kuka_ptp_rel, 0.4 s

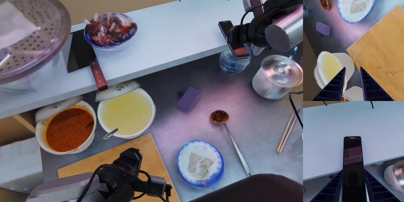R joints -51 -64 3 -93 -50 89 -62, 552 -420 327, 70 -14 -70, -19 -98 0, 46. L joints -70 62 -64 -144 50 67 114, 310 14 186, 34 -47 -81, -67 48 -57, 34. Camera 147 35 817, 48 -18 -86, -35 -94 0

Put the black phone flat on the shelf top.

R: PTP_REL {A1 -11.19, A2 5.66, A3 7.13, A4 14.58, A5 5.22, A6 -3.14, A7 -2.85}
R: GRIP(1.0)
L: GRIP(35.3)
